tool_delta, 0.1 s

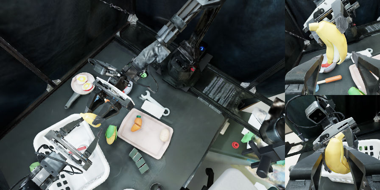R -144 433 111, -62 2 -78, -75 28 60, 30. L -152 477 101, 62 3 79, 75 28 -60, 52. Camera 707, 0 92 39, 100 0 0

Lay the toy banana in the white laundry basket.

R500500500500500500489 L503499509500501500500
